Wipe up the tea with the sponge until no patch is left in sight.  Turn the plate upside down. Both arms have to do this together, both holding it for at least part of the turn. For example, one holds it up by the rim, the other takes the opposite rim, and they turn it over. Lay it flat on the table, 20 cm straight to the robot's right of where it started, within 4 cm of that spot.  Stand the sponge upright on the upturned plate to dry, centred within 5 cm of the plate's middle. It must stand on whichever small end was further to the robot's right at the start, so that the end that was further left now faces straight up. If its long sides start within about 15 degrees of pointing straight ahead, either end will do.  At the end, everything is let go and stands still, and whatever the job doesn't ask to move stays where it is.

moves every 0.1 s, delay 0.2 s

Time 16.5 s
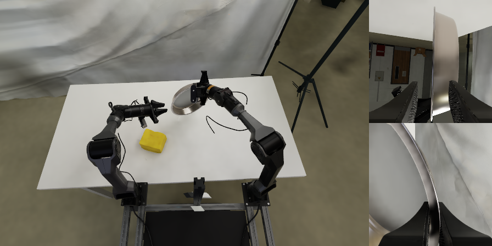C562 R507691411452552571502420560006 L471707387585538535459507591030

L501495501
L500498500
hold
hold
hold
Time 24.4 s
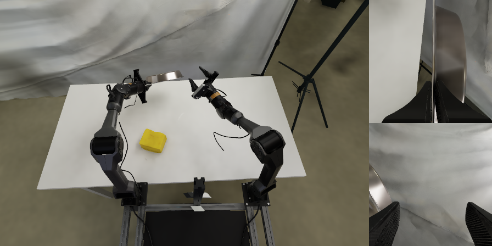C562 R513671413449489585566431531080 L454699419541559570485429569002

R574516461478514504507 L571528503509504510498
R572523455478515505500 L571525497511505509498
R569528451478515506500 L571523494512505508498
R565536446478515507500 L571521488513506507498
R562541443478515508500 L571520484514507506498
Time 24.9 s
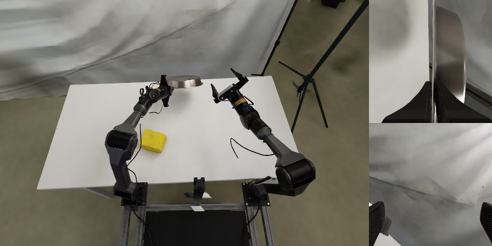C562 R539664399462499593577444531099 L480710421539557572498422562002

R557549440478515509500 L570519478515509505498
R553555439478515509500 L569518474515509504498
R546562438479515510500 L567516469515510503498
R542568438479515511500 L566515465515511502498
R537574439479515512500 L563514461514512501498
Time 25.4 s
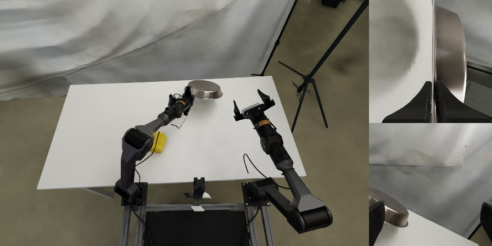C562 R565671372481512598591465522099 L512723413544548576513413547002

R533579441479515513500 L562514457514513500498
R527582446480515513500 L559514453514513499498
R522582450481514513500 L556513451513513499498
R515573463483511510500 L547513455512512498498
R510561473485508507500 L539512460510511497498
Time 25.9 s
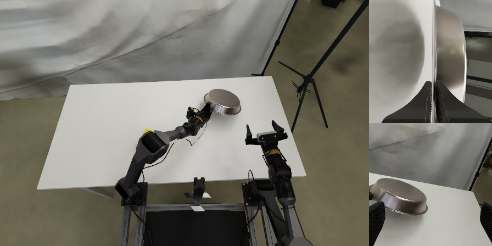C562 R578689351496521598598484507099 L535731398554539575522408532002

R505545485487504504500 L526511472508508497498
R502534492488501501500 L518511480506506497498
R501528495489500500500 L510509490504503497498
R501527496490500498500 L506508494503502498498
R501526496490499498500 L504506496502502499498
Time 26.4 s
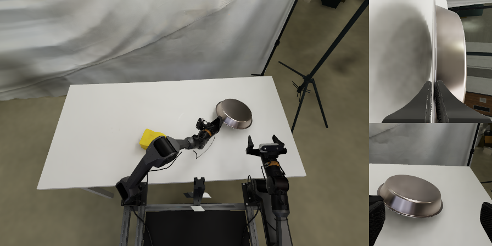C562 R582700344502527596600495499099 L547739386562533571525406522002

R501526496490499497500 L504506495502502499498
R501522497491499498500 L504504494
R501515498494500499500 L504503494
R500508499497500500500 L504502494
R500504500 L503502494
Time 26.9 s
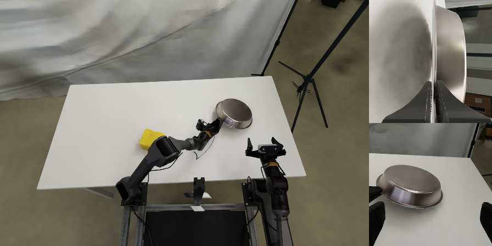C562 R582705343503533594600493500099 L547741387563530572522405520002

L504502494
L504502494
L503502494
L502501495
L501501497
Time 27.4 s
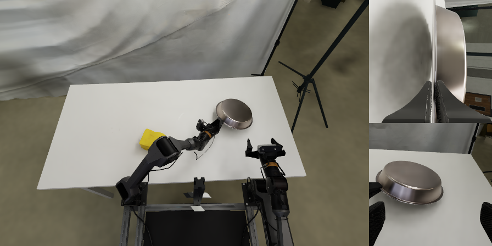C562 R582706343503535594600493500099 L548741386563529572523404519002

hold
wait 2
L500504500498500502498
L500507501497500504498
L502507502496500505523
L503507503495500507523
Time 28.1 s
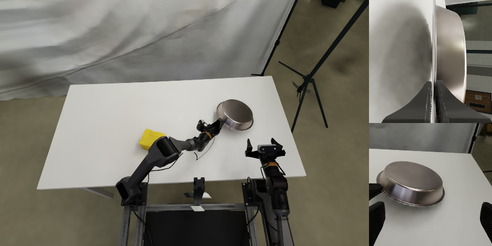C562 R582706343503535594600493500099 L549741385564529571523404519002

L503507504495500507540
L504506505496500506527
L505504507496500506538
L505505508496500506526
L503505506497500505538
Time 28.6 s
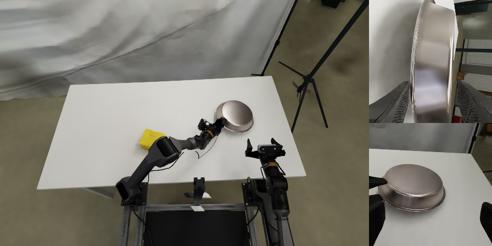C562 R582706343503535594600493500099 L550743386563536569529407523054

L501505504498500503526
L499504503498499502514
L498504503
L499503503
L499503502
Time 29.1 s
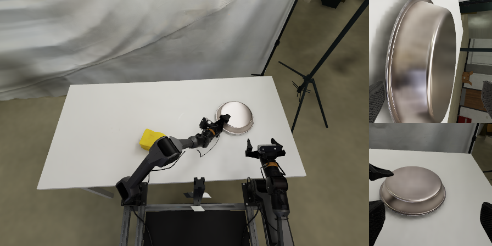C562 R582706343503535594600493500099 L552744387562540568532408525098

L499502502
L496502499
L494501497
L486495489
L479488483
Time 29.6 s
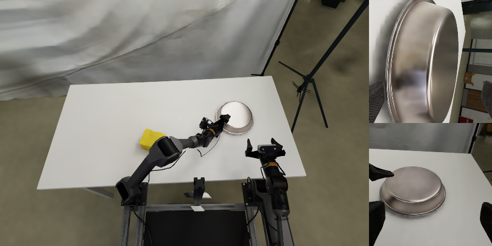C562 R582706343503535594600493500099 L552745387561542567533409526099

L469470485499499499500
L461458490498498499500
L449453501495497501500
L438454513491495502500
L427464516488494505500
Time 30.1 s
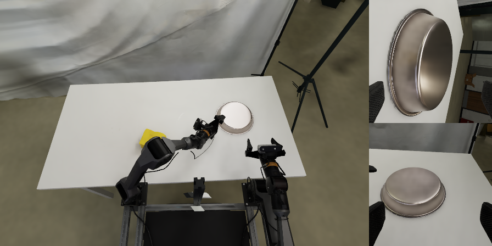C562 R582706343503535594600493500099 L541735382560543568533410528099

L421473515486493507500
L417487506483493509500
L414496500481493511500
L413507491479493512500
L412514485478493513500
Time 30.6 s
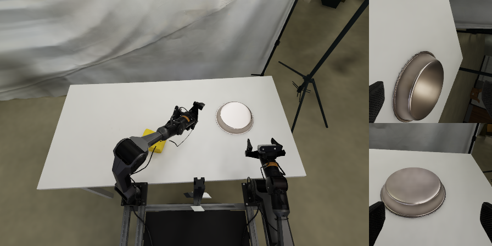C562 R582706343503535594600493500099 L511719388550556566532417545099

L414522476475492513500
L415527470474491513500
L419532462471490512500
L421534457469489512500
L428533451468490510500
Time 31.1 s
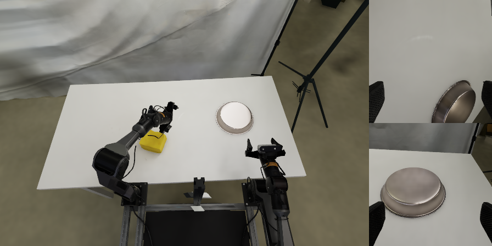C562 R582706343503535594600493500099 L476722382533580550536440571099

L434531448467490509500
L451524454473492506500
L465517462479494504500
L481510475487496503500
L491506484493498502500
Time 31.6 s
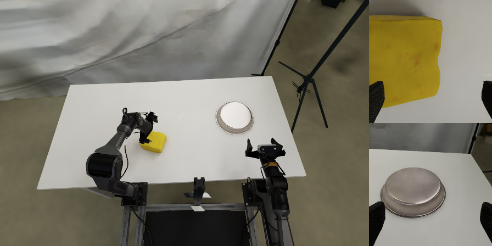C562 R582706343503535594600493500099 L451732365519596519529475592099

L496504489496499501500
L497504491497499501500
L497504492497499501500
L498503492497499501500
L498503494
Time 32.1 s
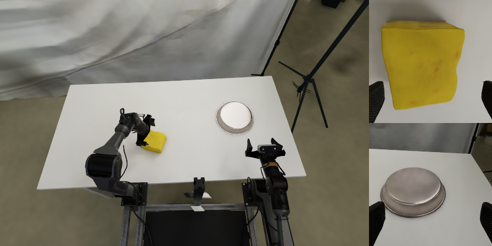C562 R582706343503535594600493500099 L448734362518597514528481594099

L499502496
L499501497
hold
hold
hold
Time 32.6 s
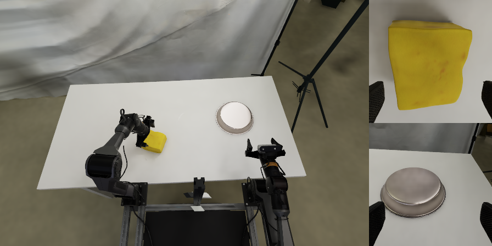C562 R582706343503535594600493500099 L448734360517598512527483595099

hold
L501505499
L501510497500501500500
L501516498
L503519501
L505521508
